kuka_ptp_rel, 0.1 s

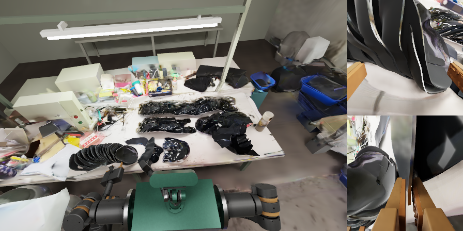R joints 124 -124 -4 50 -20 -57 -26, 380 241 48, 70 47 -53, -31 -46 -83, 5. L joints -43 -100 106 -144 23 29 -24, 358 430 90, 94 1 -35, 13 -94 33, 72. Camera -128 -4 1213, 65 -1 -76, -4 -100 -2

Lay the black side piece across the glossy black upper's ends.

R: PTP_REL {A1 -0.06, A2 0.04, A3 -0.10, A4 -0.19, A5 -0.11, A6 0.22, A7 0.21}
R: GRIP(4.3)
